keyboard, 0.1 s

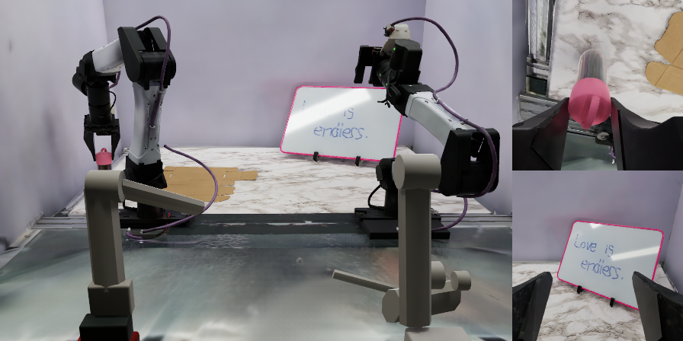R 325 105 1301, -6 -32 94, 100 4 7, 87. L -422 330 1253, -10 96 27, 96 2 29, 42. Camera 461, 0 29 96, 100 0 0

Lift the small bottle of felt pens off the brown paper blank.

L> f2 x42
